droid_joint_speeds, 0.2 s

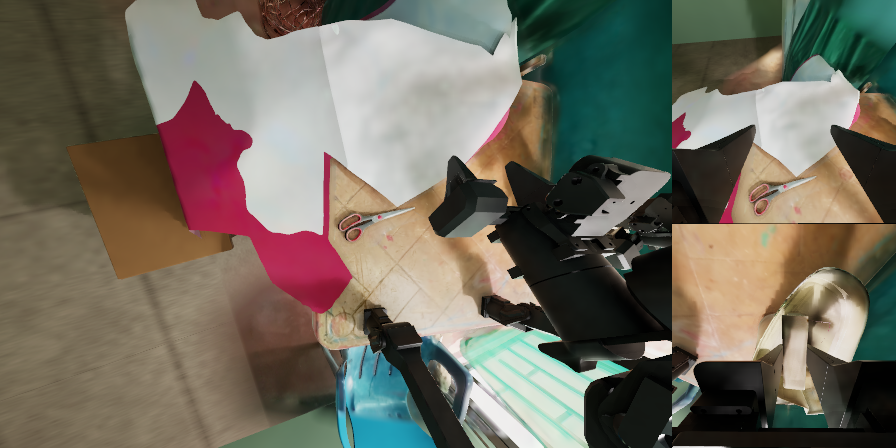R joints -23 89 83 -76 3 -68, 267 -327 170, 8 -10 -99, 70 -71 13, 22. L joints -1 69 75 -43 1 -1, 354 195 299, 79 -2 -61, -1 -100 2, 86. Camera 298 445 515, -7 -25 -97, 2 -97 25

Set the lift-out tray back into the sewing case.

[-0.69, -0.45, -0.45, 0.04, -0.09, -0.69, 1.00, 0.00, 0.00, 0.00, 0.00, 0.00, 0.00, 0.00]
